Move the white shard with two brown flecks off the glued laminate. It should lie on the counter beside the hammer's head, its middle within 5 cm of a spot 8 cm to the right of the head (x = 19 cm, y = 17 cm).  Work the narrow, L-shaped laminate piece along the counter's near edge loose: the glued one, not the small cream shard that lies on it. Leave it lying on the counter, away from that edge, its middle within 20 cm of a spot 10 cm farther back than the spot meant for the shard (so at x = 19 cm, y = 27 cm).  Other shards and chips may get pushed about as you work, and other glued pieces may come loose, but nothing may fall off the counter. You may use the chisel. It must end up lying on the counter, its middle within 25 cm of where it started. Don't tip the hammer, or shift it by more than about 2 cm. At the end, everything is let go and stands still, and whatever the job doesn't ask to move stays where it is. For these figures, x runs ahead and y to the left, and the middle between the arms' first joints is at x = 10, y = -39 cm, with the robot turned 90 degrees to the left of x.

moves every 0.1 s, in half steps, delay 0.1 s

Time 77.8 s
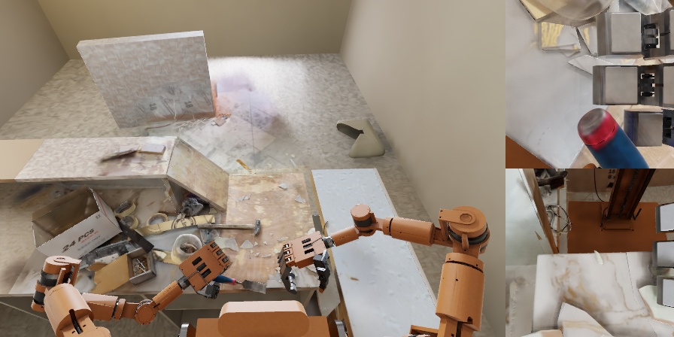C548 R553759335549571449548429448081e645665334 L457771346484599496500504600013e337710312

R473502513 L479488509508500494500
R481502509 L486490506505500495500
R483502510 L488488507506500493500
R478504512500502500500 L485486508509500492500e483494472
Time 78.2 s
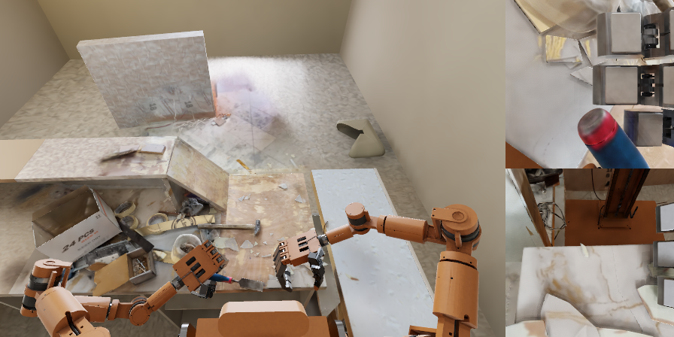C548 R549760337549571450548429448081e642666336 L454769347489599500501500600013e334707307

R475504514 L482484512511500491500e484494470
R483502510 L488490507508500494500
R483502510 L484494506505500497500
R478502512 L479494507505498497500
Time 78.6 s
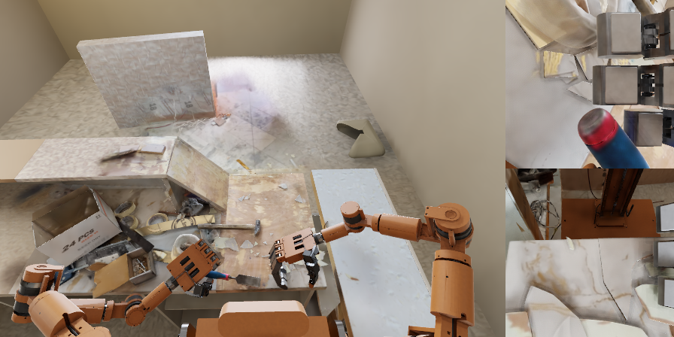C548 R544760339549571449548429448081e638667338 L451767349494600505501495600013e331706303

R473502513 L476494510507496498500
R481502509 L484496506
R481502509500502500500 L482496503502498499500
R478504512 L478496504502498499500
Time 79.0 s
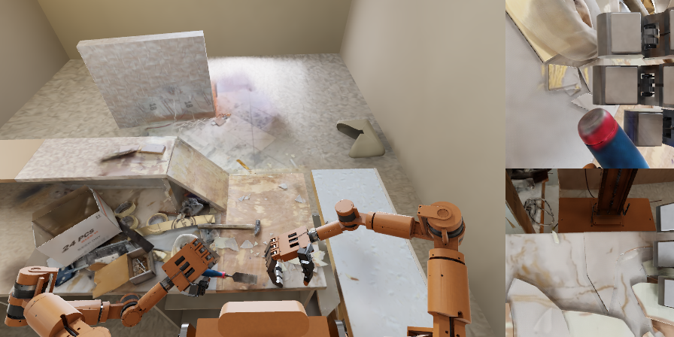C548 R540760341549571449548429448081e635667340 L448765350496600508499492600013e330704301

R475504514 L477496508504496499500
R483502510 L484498506
R483502510 L482498503502498499500e491498481
R478504512 L478498504504498499500e490496476
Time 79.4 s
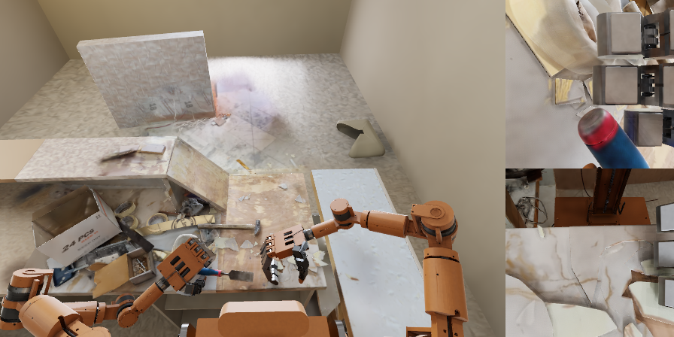C548 R535760344548571448547429447081e631669342 L443765351496599510497490599013e328702298

R473504513502502501500 L475498507504496501500
R483502510 L484498504
R483502508 L484498506502496499500
R478502510 L479496507504496499500
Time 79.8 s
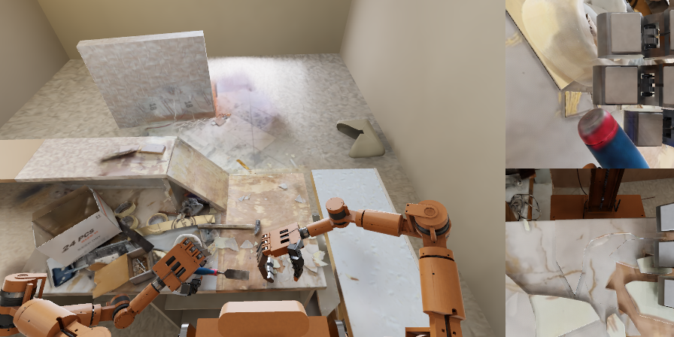C548 R532761346548571448547430446081e628669343 L439765352496599512495488599013e326701295

R473502513500502500500 L476496505504496499500
R481502509 L482498503
R481502509 L482498503502498499500
R478500510500502500500 L480498505504496499500
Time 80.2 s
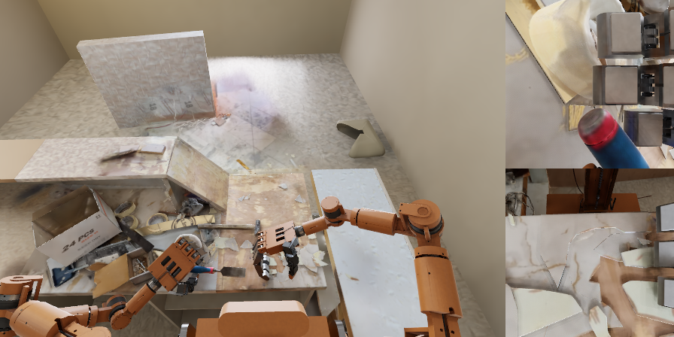C548 R527761348547571448546430446081e624670345 L435764353497599514492485599013e325699292

R474500511 L477496508504496499500
R481502509 L482498505
R481502507500502500500 L482498503502498501500
R481502509 L482496503504496501500
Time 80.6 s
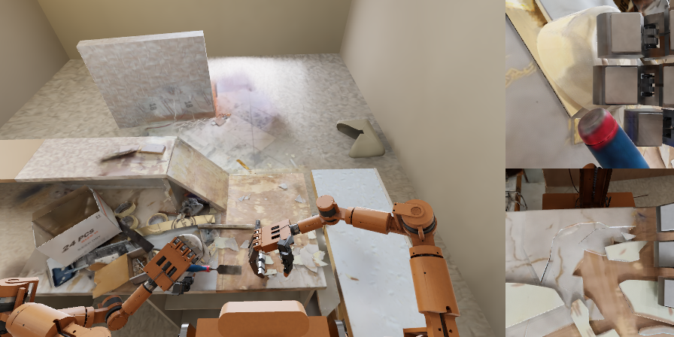C548 R522761350546571447546430446081e621671346 L431764354497599516490484598013e324698290

R480502511 L482496505
R481502509501502498500 L484498504502498499500
R488500505 L489498503
R496490501504500499500 L491488502
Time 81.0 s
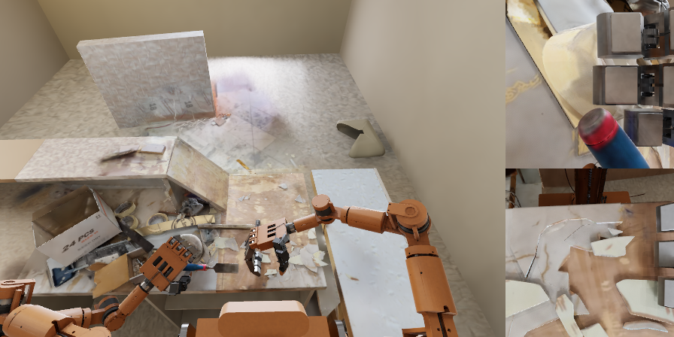C548 R518761352546571446545429445081e617671347 L428763355497598518488481598013e324696288

R499480498506500500500 L491478502502498501500
R499478496506500500500 L491474502
R501476498508500500500 L492474500
R499472502513500499500 L491474502502498501500
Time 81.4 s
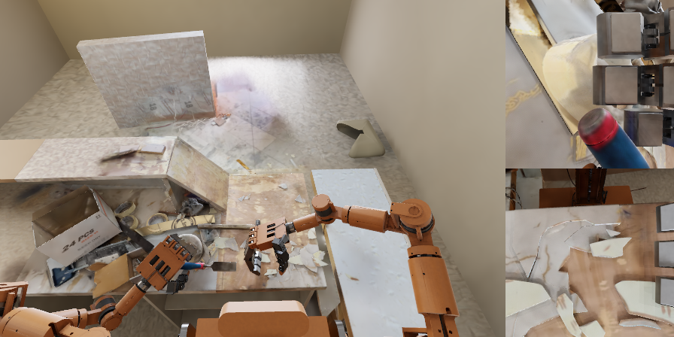C548 R518758351547573450544431442081e618668346 L426759355496598519487481597013e323694285

R499472502513500499500 L491474502
R499484502506500500500 L496486501e497498480
R499496502 L498496501e499504489
hold
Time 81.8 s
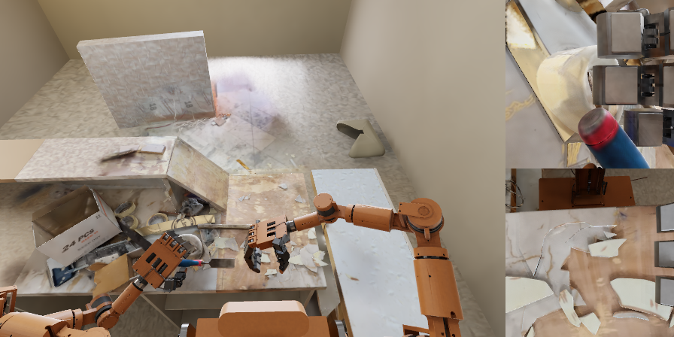C548 R518754352547576455544435438081e619662344 L424754356496598521486479597013e322691281

hold
hold
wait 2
R504510495506500500500
R506522493511500499500
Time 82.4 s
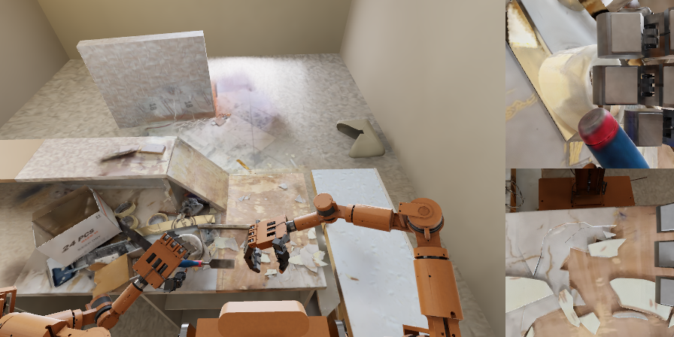C548 R518754352547576455544436437081e619663344 L424755356496598520486480597013e322692281

R507526491511502499500
R504516495506502500500
R506514493506500500500
R506522493511500499500
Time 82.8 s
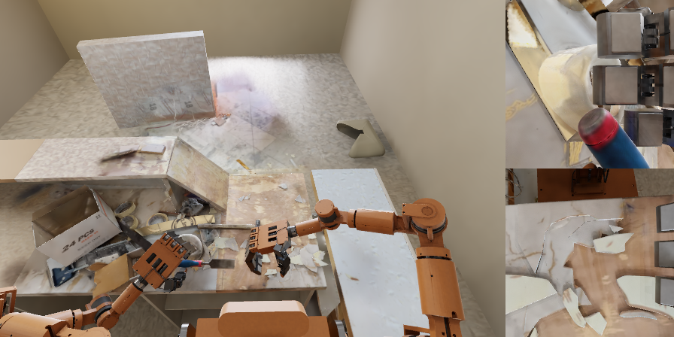C548 R519758350547578459543439433081e621663343 L424755356496598520486480597013e322692281

R507526491513500499500
R505516495508500500500
R501516498
R500524500
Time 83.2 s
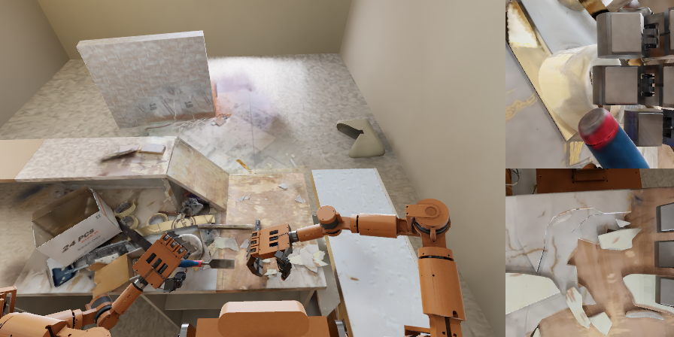C548 R520762349547581465543444429081e624665343 L424755356496598520486480597013e322692281

R501530498
R500520500
R501508513
R504502524500504500500
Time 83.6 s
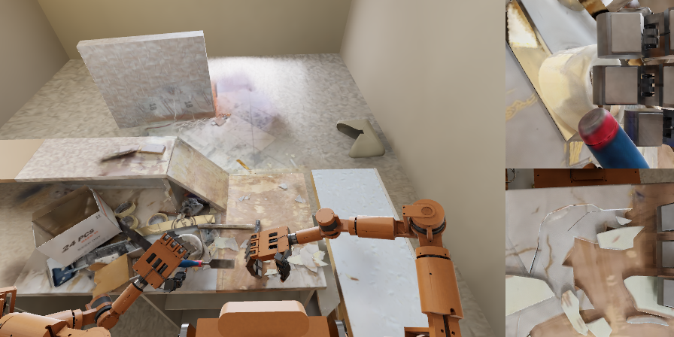C548 R519766348547581465544444429081e624669344 L424755355496598520486480597013e322692281

R506502531
R504502528500504500500
R503502518
R506502516501504498500
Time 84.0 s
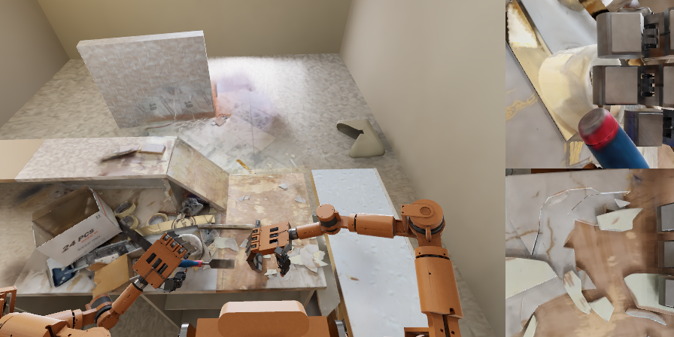C548 R520766354545581463542444428081e624670345 L424755355496598520486480597013e322692281

R507502525501506498500
R509502527
R514502525502506501500
R518502524502508501500
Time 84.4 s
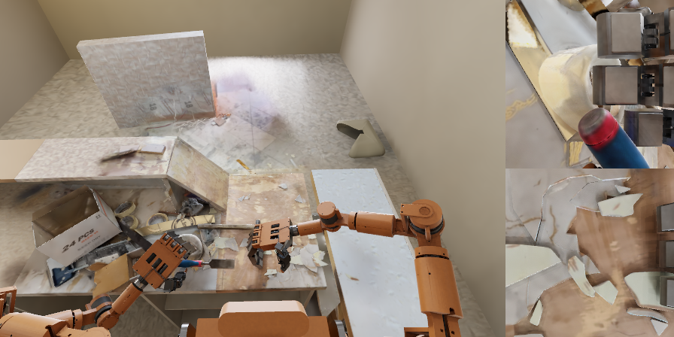C548 R521766358545581462539444427081e624669345 L424755355496598520486480597013e322692281

R516500523500508500500
R517500520500506500500
R521502521501506498500
R522502519501508498500
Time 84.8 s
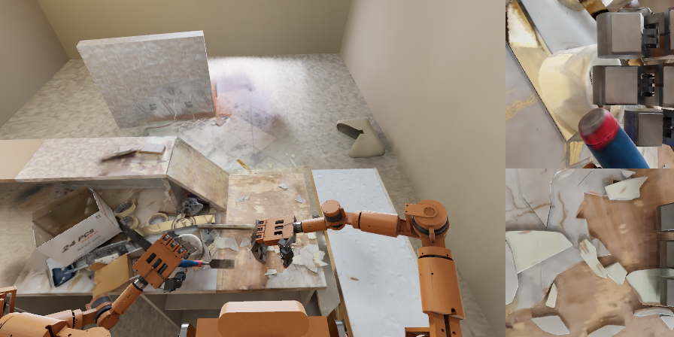C548 R524766362542581460536444425081e627670344 L424755355496598520486480597013e322692281

R519502520500506500500
R520502524500504500500
R518500524500504500500
R516502525
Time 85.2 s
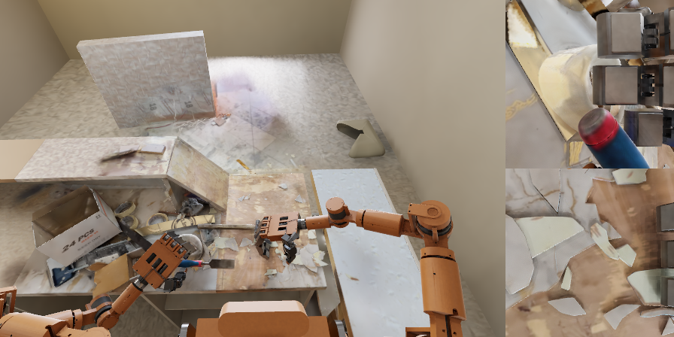C548 R528766367541581457532444424081e629670343 L424755355496598520486480597013e322692281

R515502527
R513502527
R510502517
R507502519
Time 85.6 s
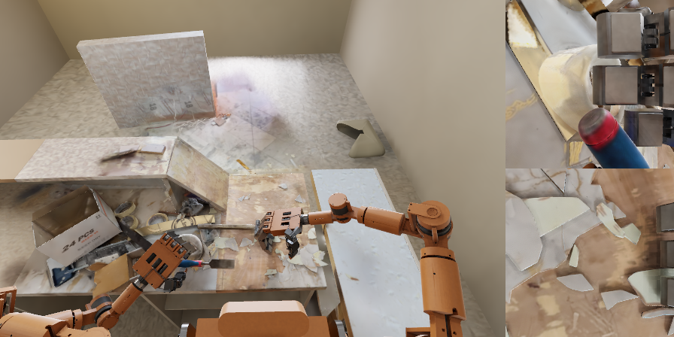C548 R531766372540581457531444423081e629671343 L424755355496598520486480597013e322692281

R510502524
R513502529
R507502519
R507502519
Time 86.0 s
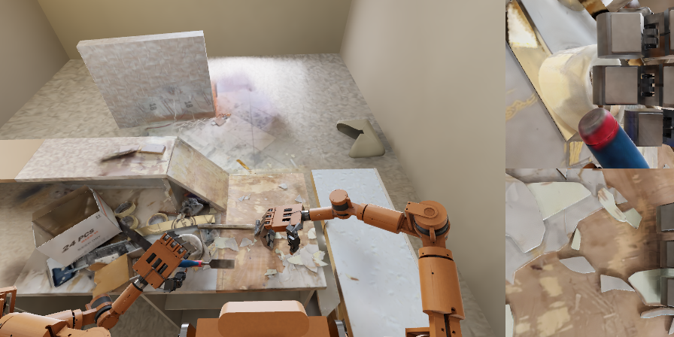C548 R533766377540581457531444423081e628672344 L424755355496598520486480597013e322692281

R510502524
R513502529
R509502519
R507502519
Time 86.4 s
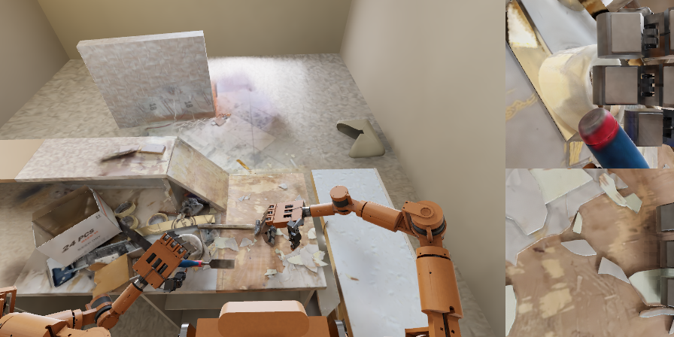C548 R535766382540581457531444423081e627673344 L424755355496598520486480597013e322692281

R509502521
R510502524
R509502521
R505490512
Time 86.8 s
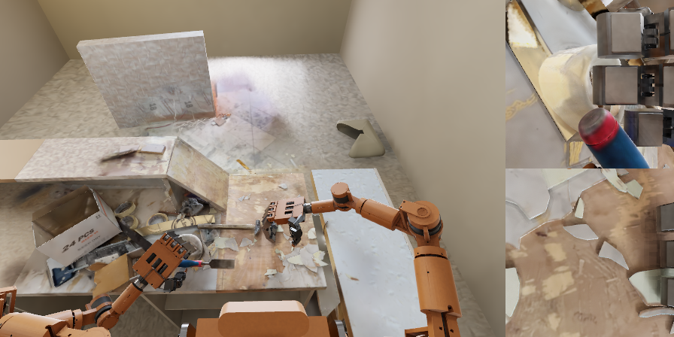C548 R536766386540581457531444423081e626674345 L424755355496598520486480597013e322692281

R503478503
R502472501
R500480500
R500480500
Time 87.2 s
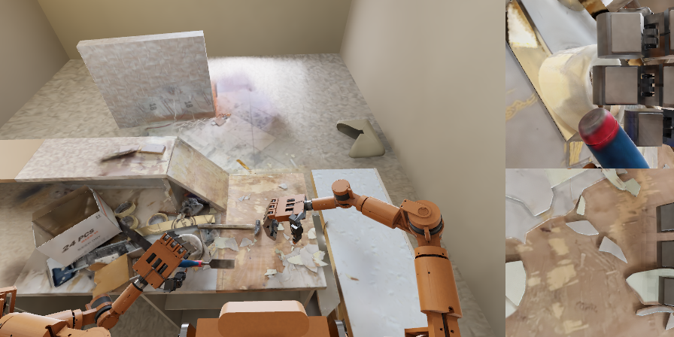C548 R537763387541581458531444423081e626672345 L424755355496598520486480597013e322692281

R500474500
R500470500
R500478500
R500492500
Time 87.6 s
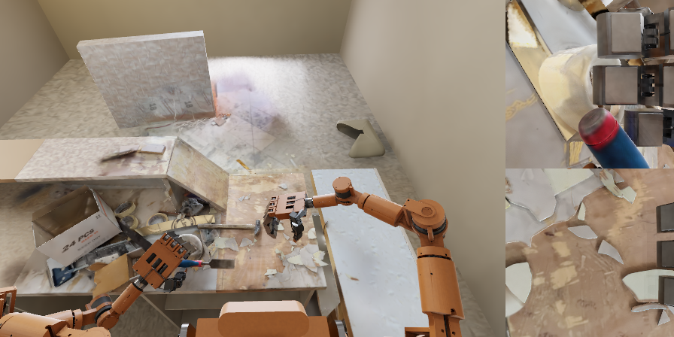C548 R537758387541581458531444423081e626669344 L424755355496598520486480597013e322692281

hold
hold
hold
R501500498e505496497
R503500488504498499500e508490494
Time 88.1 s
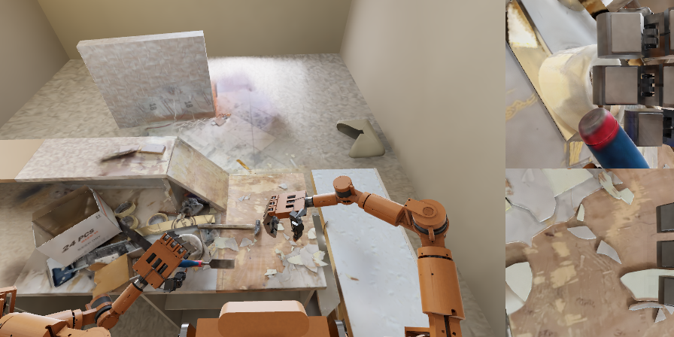C548 R537757387541581458531445423081e626668344 L424755355496598520486480597013e322692281

R505502474508494500500e515484492
R509504463510490501500e518480488
R512506451511486499500e521474485
R517508440513486499500e524470480
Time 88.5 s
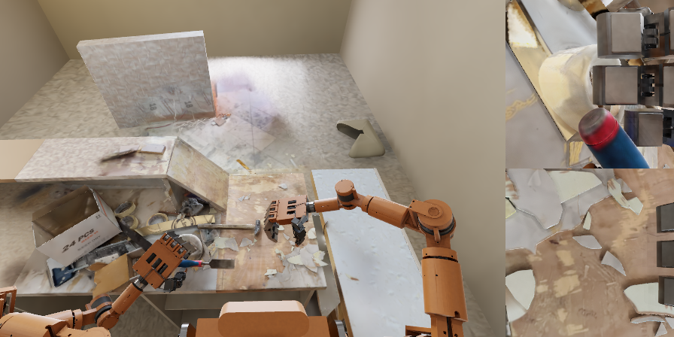C548 R538758382543583464535448422081e628665342 L424755355496598520486480597013e322692281

R522510429515486500500e530466475
R526508422513486499500e533466472
R529508415513486499500e532466470
R532510411513488499500e532466468
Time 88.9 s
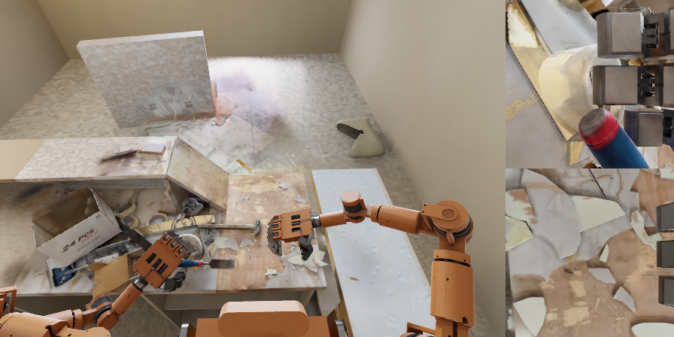C548 R543761366547586481545458421081e635658336 L424755355496598520486480597013e322692281

R535510406509490498500e533468466
R537510407509492496500e531470465
R537508407507492496500e529470465
R536506410505494497500e526474466
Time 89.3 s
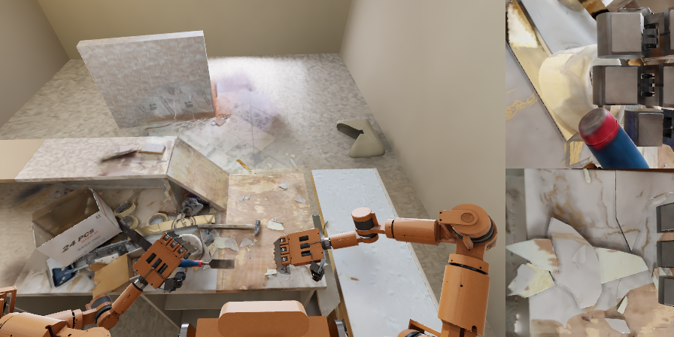C548 R551763347550586493551464422081e641651330 L424755355496598520486480597013e322692281

R532504418505494497500e526478468
R528502425503496497500e523482471
R524500438503496497500e517484476
R520500454e514488481
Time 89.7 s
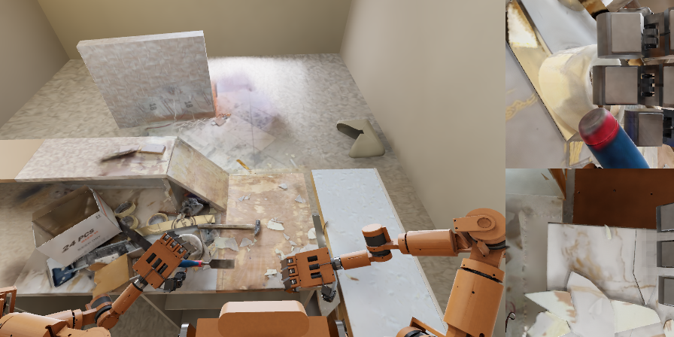C548 R557764331552585498553466423081e646647324 L424755355496598520486480597013e322692281

R510500474e507494490
R503500490e503498497
hold
hold
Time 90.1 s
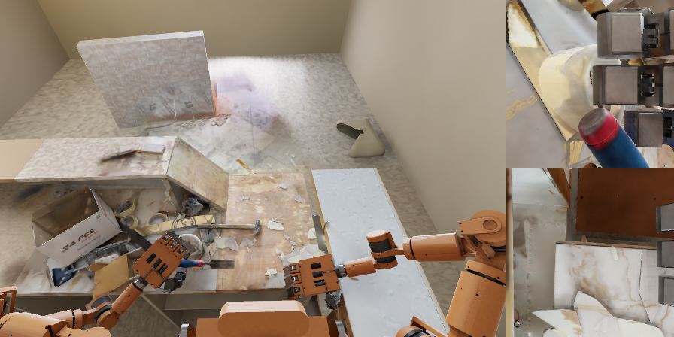C548 R559764326553585499553466423081e648646322 L424755355496598520486480597013e322692281

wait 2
R501512498
R501524496
R501524496
R501522496
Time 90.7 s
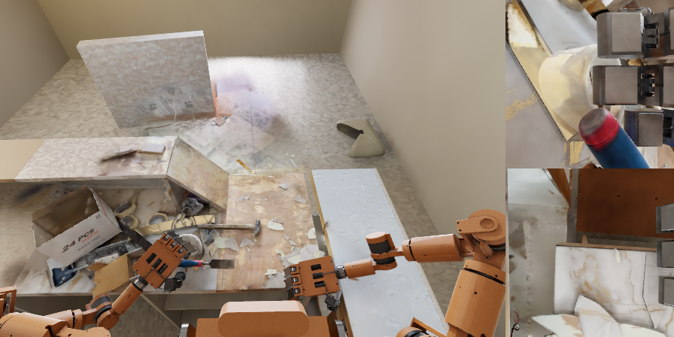C548 R560767325553585499553466423081e648649323 L424755355496598520486480597013e322692281

R499524496
R489516495
R479506492
R473502494
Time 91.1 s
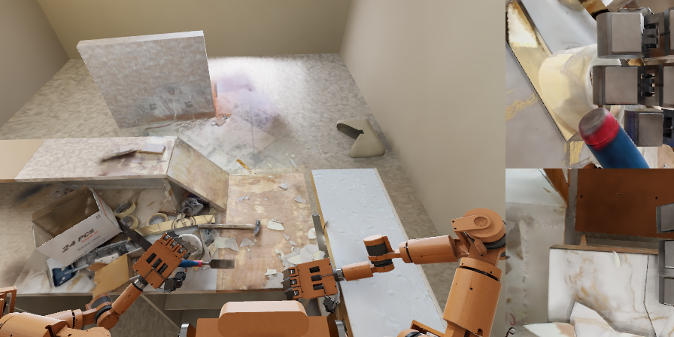C548 R558771325553585499553466422081e649653326 L424755355496598520486480597013e322692281

R472502496
R471502498
R471500498e480506519
R471500498e479506517
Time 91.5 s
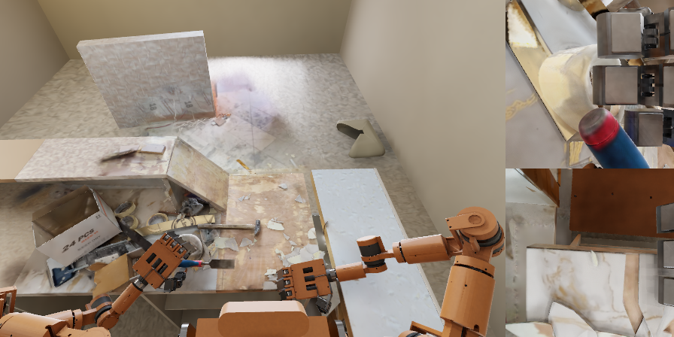C548 R552770325552585500554467423081e647657329 L424755355496598520486480597013e322692281

R472500496
R471500498
R482500499
R482502499
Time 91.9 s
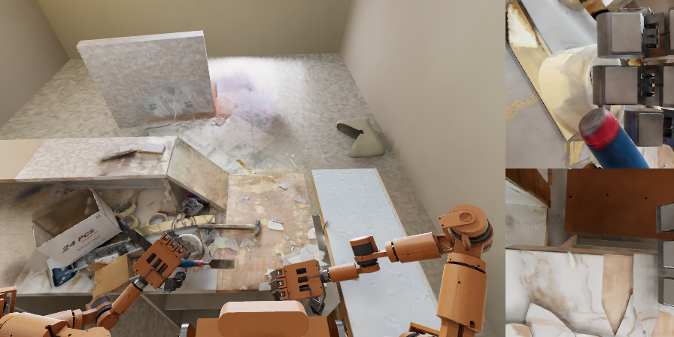C548 R546770324552585499554466423081e644659332 L424755355496598520486480597013e322692281

R475502499
R473500499
R471500498
R471502498
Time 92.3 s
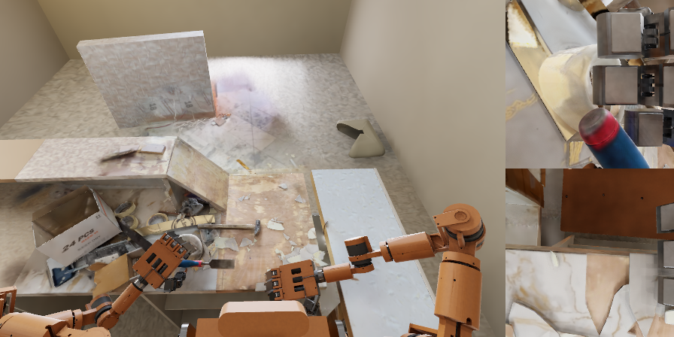C548 R541770324552585499554466423081e641662335 L424755355496598520486480597013e322692281

R471500498
R471500498
R482500499
R482500499
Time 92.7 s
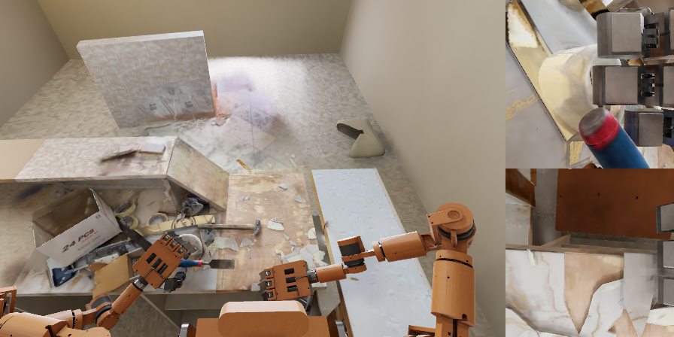C548 R536770324552585499554466423081e639665337 L424755355496598520486480597013e322692281

R475500499
R473502499
R471502498
R471500498
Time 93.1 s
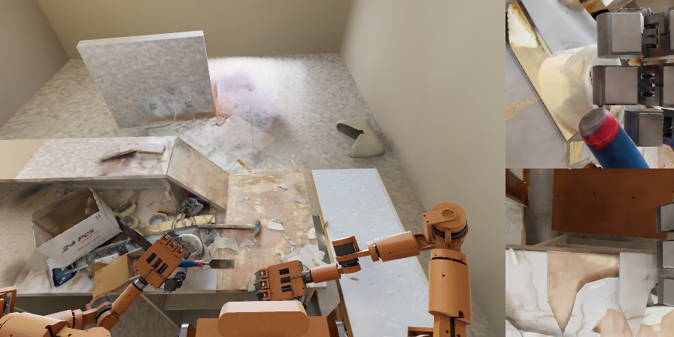C548 R531770324552585499554466423081e637669340 L424755355496598520486480597013e322692281

R471500498
R471500500
R482500499
R484500506e477490508
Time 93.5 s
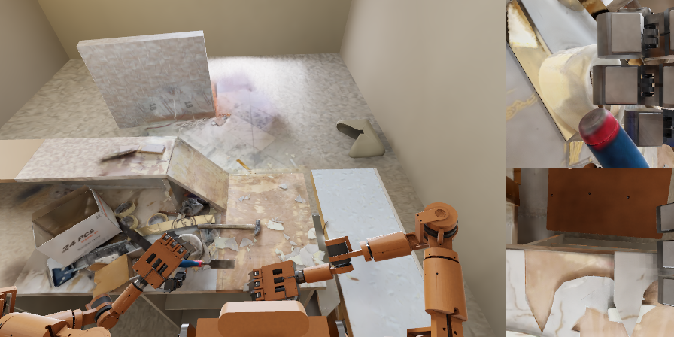C548 R525770324552585499554466423081e632673342 L424755355496598520486480597013e322692281

R480498513496500499500e452456507
R483498516498496499500
R491496524496496499500
R495492526486500498500e403392489
